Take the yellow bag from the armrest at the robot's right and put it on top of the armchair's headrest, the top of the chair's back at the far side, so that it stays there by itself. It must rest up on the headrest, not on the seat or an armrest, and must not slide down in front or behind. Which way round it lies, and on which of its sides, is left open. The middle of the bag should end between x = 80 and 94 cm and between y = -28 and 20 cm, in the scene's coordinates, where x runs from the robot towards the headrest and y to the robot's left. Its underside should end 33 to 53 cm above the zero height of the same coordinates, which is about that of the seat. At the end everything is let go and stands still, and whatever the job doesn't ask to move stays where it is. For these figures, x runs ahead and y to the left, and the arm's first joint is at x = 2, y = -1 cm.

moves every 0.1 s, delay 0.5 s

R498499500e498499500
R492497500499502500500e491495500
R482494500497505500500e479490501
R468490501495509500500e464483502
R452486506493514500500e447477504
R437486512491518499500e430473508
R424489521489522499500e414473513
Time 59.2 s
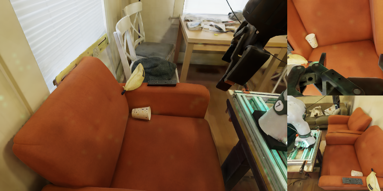C540 R544547323488596524460518410088e666463333

R412494532489525498500e401475519
R403501546488529498500e391482526
R396510561489532498500e384491534
R394520578490536497500e380502542
R421519559493526498500e409506533
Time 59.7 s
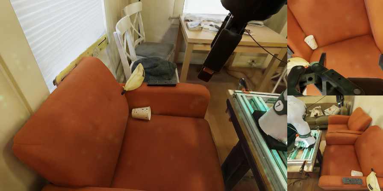C540 R531543325490598519446510416088e653459335

R423528571494528498500e410516537
R426537587496532498500e412526542
R426549612497538498500e409537551
R444540588498528498500e430532542
R450552599498529498500e430542548
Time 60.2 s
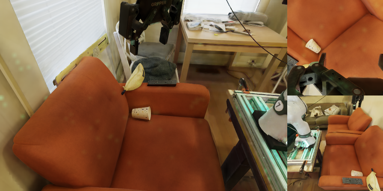C540 R500546349497600508419502442088e621455345

R458562608500532498500e434551551
R467573625503536497500e436562556
R476557596503527498500e452551543
R484564598503526497500e456557544
R493567597505527497500e462561542
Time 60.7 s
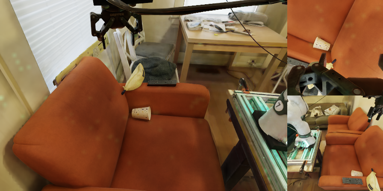C540 R481562383503600504403504476088e594464360

R503571604506529496500e466567543
R512575604507528496500e472569543
R517571594507524496500e478567540
R516560577507520497500e484560532
R511545558506515498500e488549523
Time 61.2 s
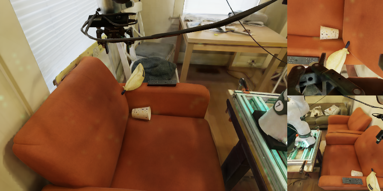C540 R476586422509599505401508514088e577482377

R504527538505510499500e492534514
R498511522504506500500e494521506
R495501512503503500500
R495496507
R497495505
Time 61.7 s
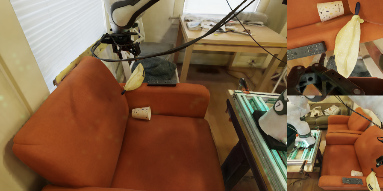C540 R486613454518598507411513543088e570500390

R498496504
R499497503
R500498503
R501499502
hold
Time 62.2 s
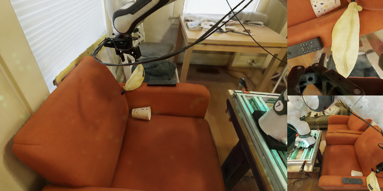C540 R486616459518598508413512547088e569507393

hold
hold
hold
hold
R502515501499500501500
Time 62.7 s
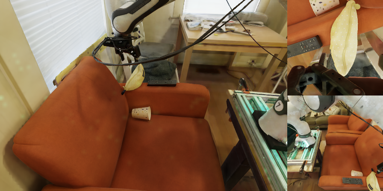C540 R486616460518598510413512548088e568507393

R503530503498499501500
R503531503
R502539506498498502500
R500542509498498503500
R498534509498498503500
R499538510498497504500
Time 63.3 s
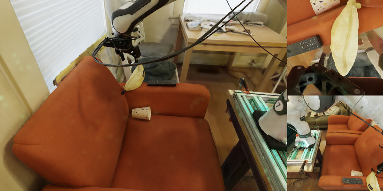C540 R487618460520598509413513548088e568509393

R500541509498497504500
R500534508498497504500
R501534507498497504500
R501530506499497504500
R501528506499498504500
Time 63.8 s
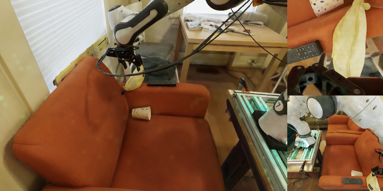C540 R489632460521597508413515548088e567517395

R502524505499498504500
R500518505499498504500
R499514505499498503500
R499512505499498503500
R499511505500498503500
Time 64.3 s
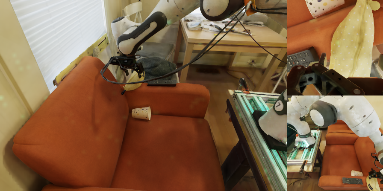C540 R491644461521598507413515547088e566524397

R499512505500498503500
R499511505500498504500
R499511504499498504500
R499511504499498504500
R499508504499498503500
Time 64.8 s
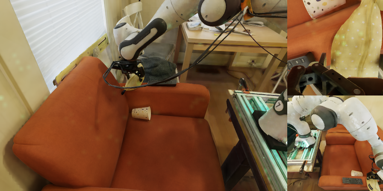C540 R493650461521598506413515547088e566527397

R498505504499498503500
R497503504499498503500
R497502504499498503500
R497502504499498503500
R497502503499499503500
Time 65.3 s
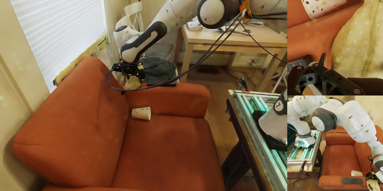C540 R494653461520598506413515547088e566529397

R498502501
R498501498
R498500497
R498500496
R499499497
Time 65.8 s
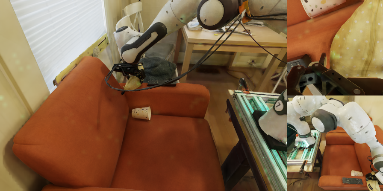C540 R494653463519598507412514545088e566530398

hold
hold
hold
hold
R501499499500500500460
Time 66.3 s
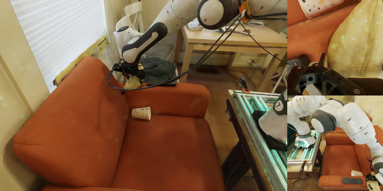C540 R493654463518598506412513545088e567530398

R501499499500500500460
R501499499500500500460
R501500499500500500460
R501501499500500500460
R501501499500500500460
R501501499500500500460
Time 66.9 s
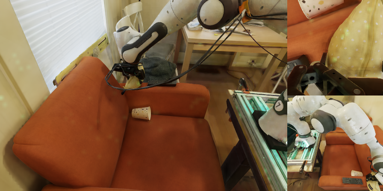C540 R493654463518598506412513545076e567530398

R501501499500500500460
hold
hold
hold
hold
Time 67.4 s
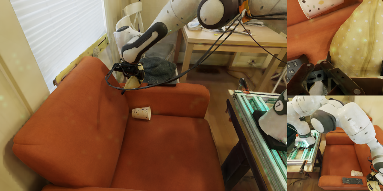C540 R493654463518598506412513545070e567529398

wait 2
R502491499
R503481499
R505463498
R506445498
R507431499
R508424498
R509440496
R510459494
R510477493498500497490
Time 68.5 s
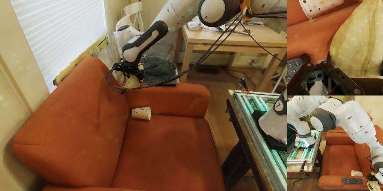C540 R493650463517598506412512545070e568525398

R508487494498500497490
R506489496
R504488498
R502486499
R501488500
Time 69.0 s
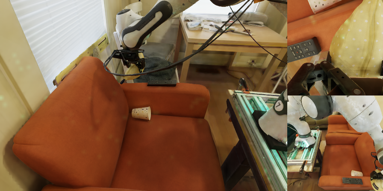C540 R493634463516598508412510545070e570513397

R500492500
R500498500
R500502500
R500504500
R500504500
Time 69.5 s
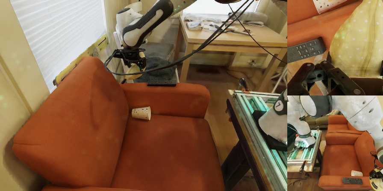C540 R495632462518598506412513545070e570511397

R499503501
R498502502
R498502502
R498502502
R498502502
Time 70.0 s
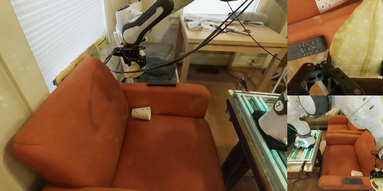C540 R495631462518598506412514545070e570510397

R498502502
R498502502
R498502501
R498501501
R497501502
R497501502
R497500502
R498500501
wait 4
R499485499501499502490
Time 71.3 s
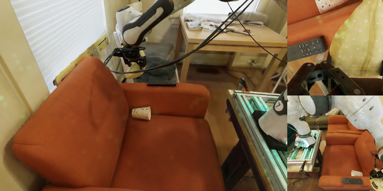C540 R495631462518598506412513545070e571510397

R498470497501497503490
R493449490502495504490
R491432482502493505490
R485426469503492505490
R482427460503492505490
R482442456503493504490
R483457457503494502490
R484469460503495502490
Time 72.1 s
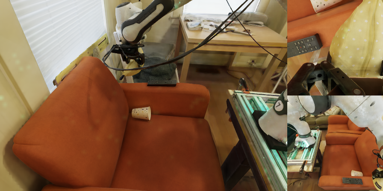C540 R490623463513599509410508543070e571506395

R492481471503497501490
R491482473503498501490
R488480474503498501490
R483476471504498502490
R487479476504499501490
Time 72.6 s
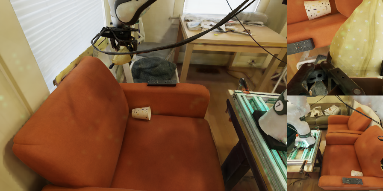C540 R478602450504599511406500534070e573494389

R485477475504498501490
R483476475504498501490
R479474473505498502490
R484478480505499501490
R483477478505499501490
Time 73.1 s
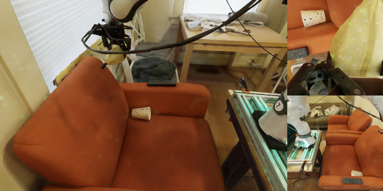C540 R470596440500599512405496530069e572491385

R482476477504498501490
R478474474504498501490
R484477480504499500490
R484477479504499500490
R482477478505499500490
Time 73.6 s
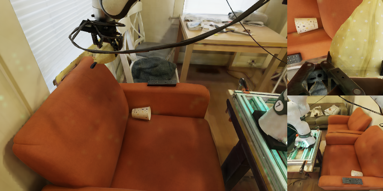C540 R460590431495599514404492526069e571490380

R478476475505499500490
R483480480504499500490
R480482478504499500490
R478484478504499500490
R473484476504499501490
